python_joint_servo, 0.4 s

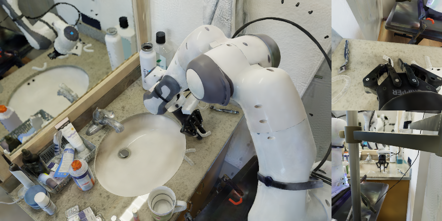R joints -12 43 -3 -106 -21 108 -20, 408 -197 18, -68 -19 -71, -29 96 2, 32. Camera 56 347 942, 46 -44 -77, -69 -72 0
arm.servo_j([-0.214, 0.757, -0.052, -1.845, -0.361, 1.882, -0.346])
arm.gripper.move(0.032)

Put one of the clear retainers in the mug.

arm.servo_j([-0.206, 0.776, -0.059, -1.827, -0.384, 1.895, -0.344])
arm.gripper.move(0.000)
